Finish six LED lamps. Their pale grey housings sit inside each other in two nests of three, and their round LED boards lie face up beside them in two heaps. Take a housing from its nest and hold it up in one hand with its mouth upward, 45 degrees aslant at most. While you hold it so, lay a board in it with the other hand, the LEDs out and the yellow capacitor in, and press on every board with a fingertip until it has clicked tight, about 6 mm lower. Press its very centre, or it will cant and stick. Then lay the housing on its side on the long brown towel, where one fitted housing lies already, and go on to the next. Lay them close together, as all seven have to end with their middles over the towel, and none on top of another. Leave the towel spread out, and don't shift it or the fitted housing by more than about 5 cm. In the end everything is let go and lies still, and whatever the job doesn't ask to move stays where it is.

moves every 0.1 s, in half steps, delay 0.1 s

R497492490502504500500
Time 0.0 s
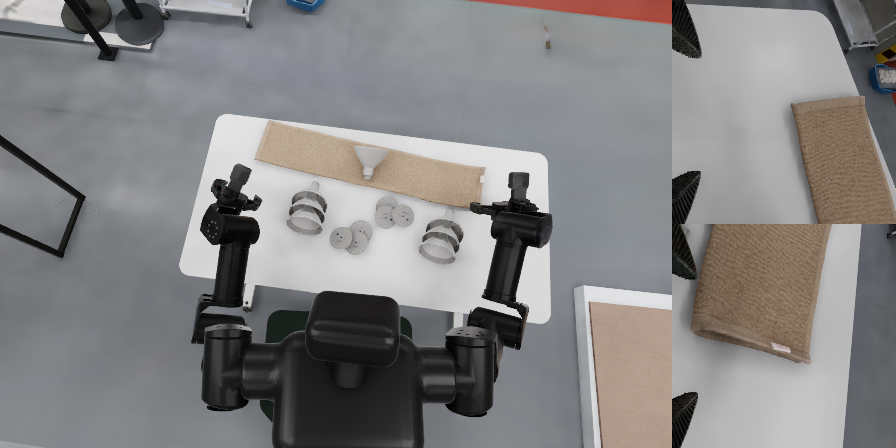C571 R631826382489583555599509506095e603769275 L431823392503579561590525464095e437777273

R495486483504510497500
R487472457510520497491
R479458439514528496491
R472448419517538493482
R466438410519542493486
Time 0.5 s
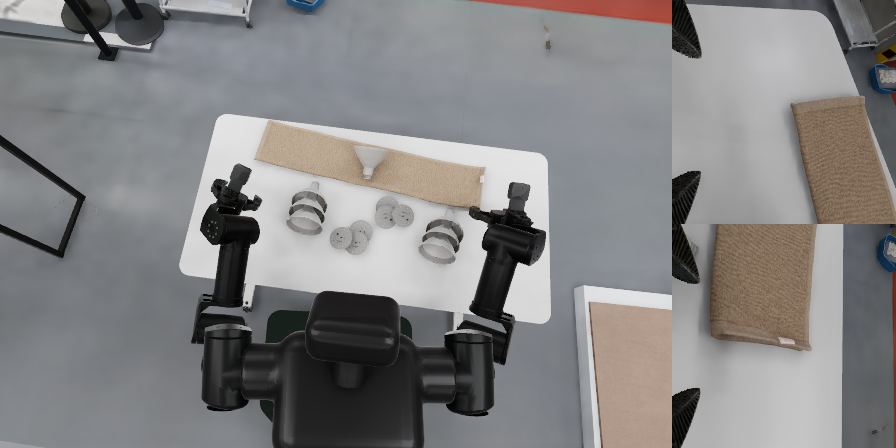C571 R630816371507577563599503485086e593776265 L431823392503579561590525464095e437777273

R457438403521542493481
R459438401521540489487
R446448399516530483483
R445440381516526471488e506480299
R422440362511516456485e518452257
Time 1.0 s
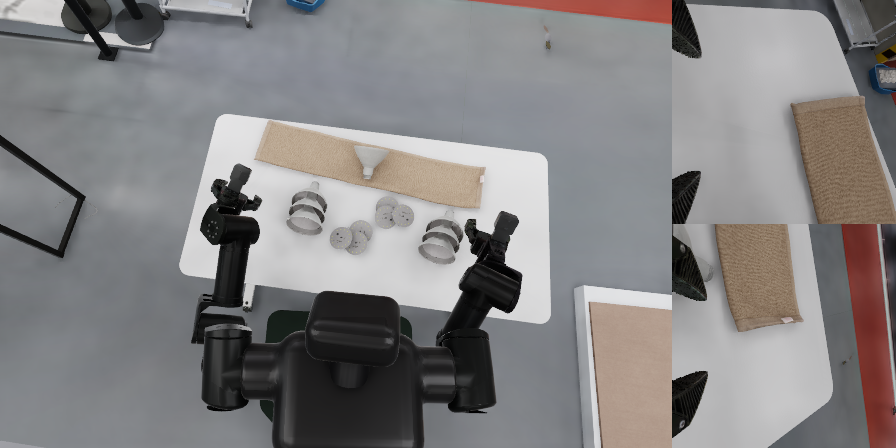C571 R622804355532565569592497461061e577779241 L431823392503579561590525464095e437777273

R404448345506508446490e537418237
R386470347500494445488e571390261
R380498364490482449491e594380322
R404530403488468461490
R434528437495462468493
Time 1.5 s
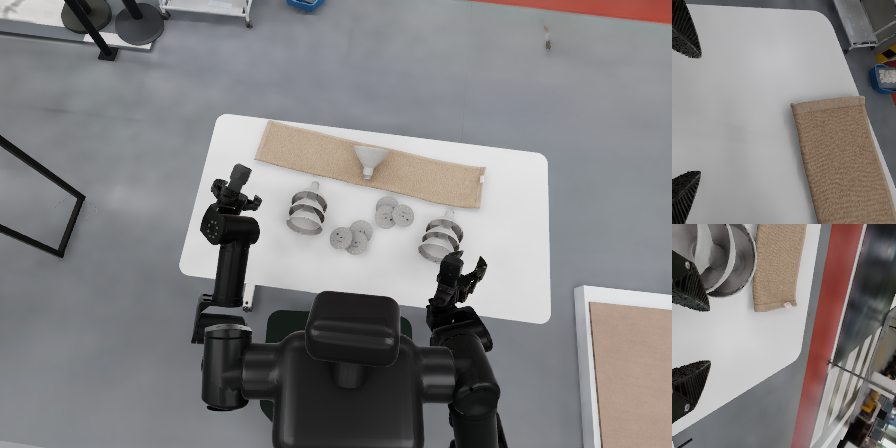C571 R603794328552542575584460464045e592761202 L431823392503579561590525464095e437777273

R470544460498456486495
R492552485501450506500
R519550495503452508500
R524552498503454510500
R524546500503460510500
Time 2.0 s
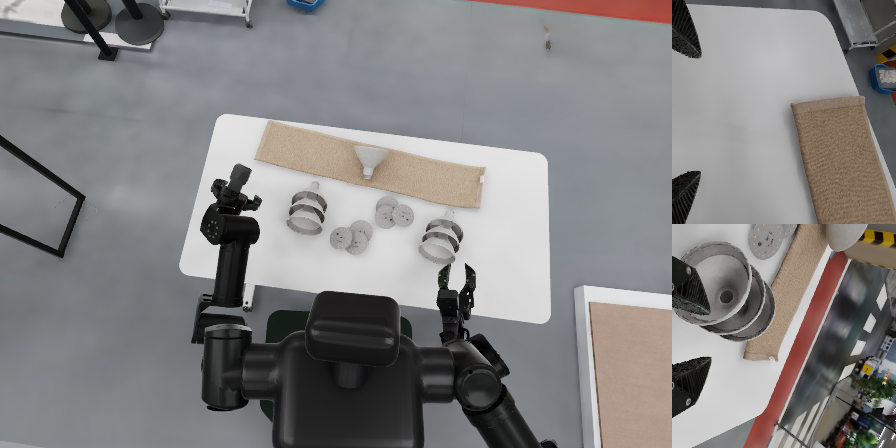C571 R599805325515538591593463500040e613738195 L431823392503579561590525464095e437777273

R522540501503464508500
R516528500503476504500
R514518500500486502500
R502506502500494502500
R503502504
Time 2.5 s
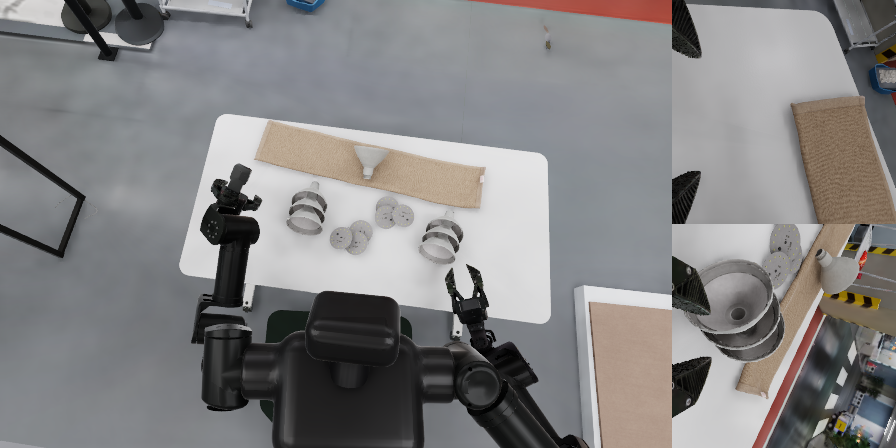C571 R602811325495536593593467518040e620733198 L431823392503579561590525464095e437777273

hold
hold
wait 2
R499504506 L500488498502504500500
R496510515 L499476496504506497500
R493518533 L499446492509514495500
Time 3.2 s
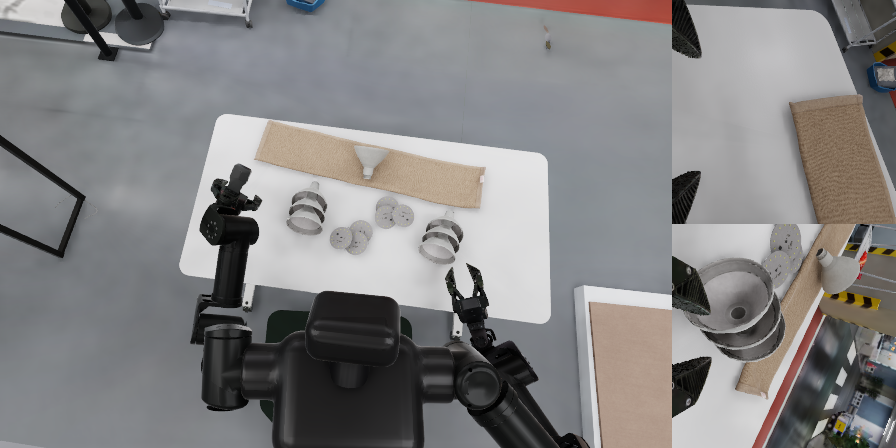C571 R601812327495536593593467518040e620736200 L432821391505578562589524463095e435776272

R489524548 L500422490513520492500
R490520556502502500492 L494398487517526491500
R495518557502502500492 L497384482521530489500
R497512545502500502491 L516394471523534488500
R497506531502500502495 L540410459524536486500
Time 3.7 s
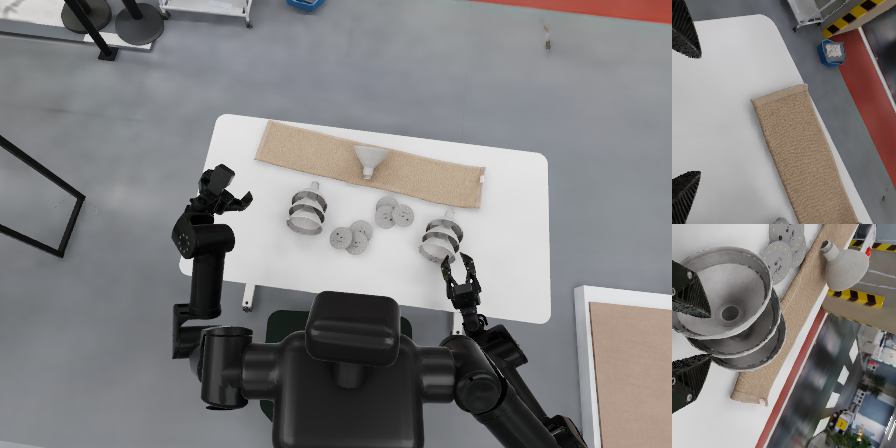C571 R600817338496536593593467517033e620745207 L434796387529566569580524444095e426775263

R498502514500500500467 L573450446524538484493
R499500504500500500469 L590476440524538486493e514514421
R498498502500500500478 L605494431522538485489e519512422
R498498500500500500495 L599492434522536485492
R500498500500500500495 L601496434522536485491
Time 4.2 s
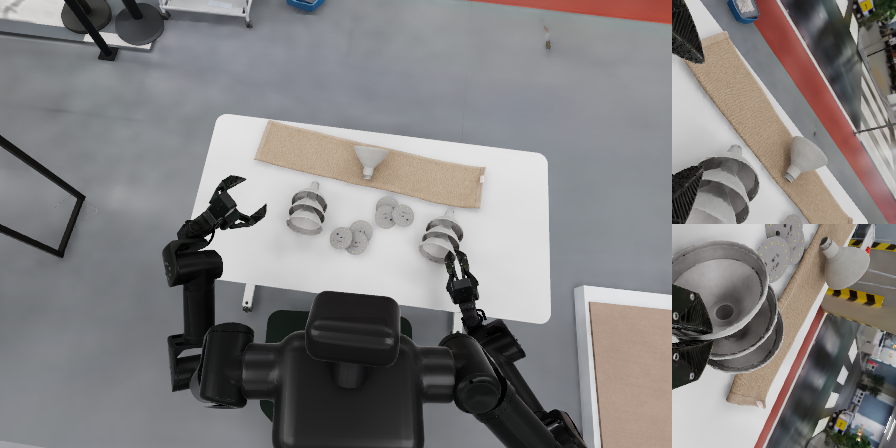C571 R600818340497536593593467516005e620747208 L458786373561544566560529425086e427777247

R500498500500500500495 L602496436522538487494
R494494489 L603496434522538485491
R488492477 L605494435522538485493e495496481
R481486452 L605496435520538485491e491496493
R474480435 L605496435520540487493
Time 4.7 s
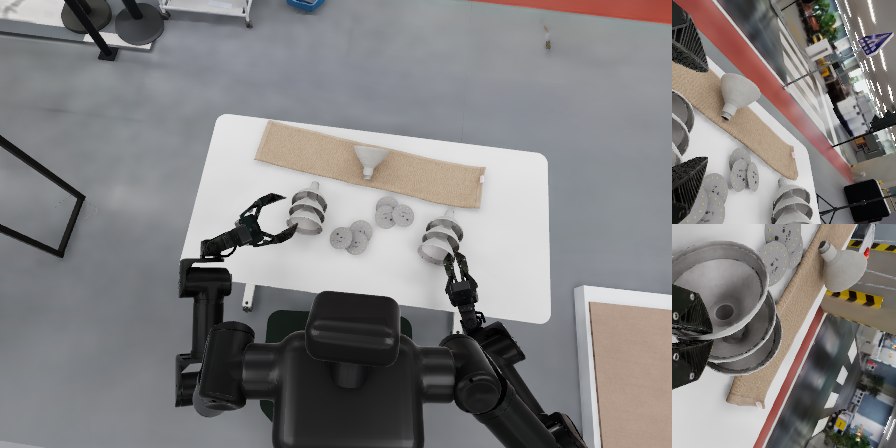C571 R598816336497536593593466516005e620743205 L485783356585522548536541416075e430778240

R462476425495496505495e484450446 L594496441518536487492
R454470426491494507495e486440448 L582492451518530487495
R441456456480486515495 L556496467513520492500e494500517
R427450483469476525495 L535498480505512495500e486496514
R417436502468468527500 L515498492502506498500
